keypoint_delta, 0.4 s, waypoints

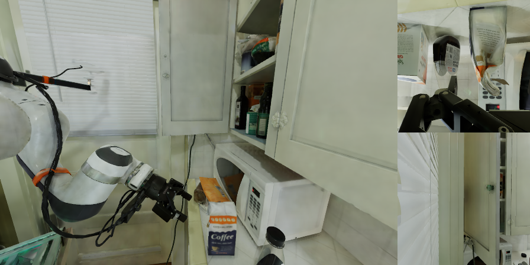R -24 332 371, 85 51 -10, 12 0 99, 84. Camera 484, 1 19 98, 100 -3 0

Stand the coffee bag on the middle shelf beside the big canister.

R593556496508497510497497511
